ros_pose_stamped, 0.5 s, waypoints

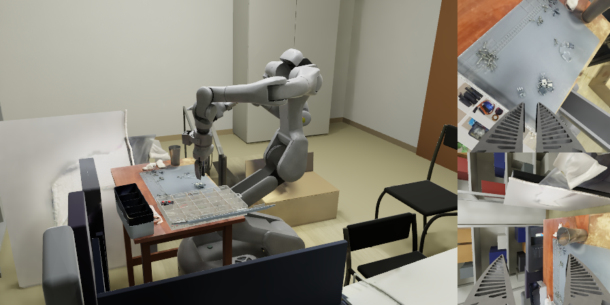R 431 -244 241, 93 1 -38, -38 -3 -93, 119. L 502 133 89, -2 -28 -96, -73 -65 21, 22. Camera 949 1755 809, -32 -88 -34, -94 34 0
right_pose: {position: {x: 0.4308, y: -0.2436, z: 0.2413}, orientation: {x: -0.597, y: 0.576, z: -0.397, w: 0.393}}
right_gripper: {position: 0.1191}
left_pose: {position: {x: 0.5022, y: 0.1331, z: 0.0890}, orientation: {x: 0.906, y: -0.398, z: 0.048, w: 0.134}}
left_gripper: {position: 0.0219}

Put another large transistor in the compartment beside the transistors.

left_pose: {position: {x: 0.5041, y: 0.0631, z: 0.0464}, orientation: {x: 0.943, y: -0.277, z: 0.053, w: 0.178}}
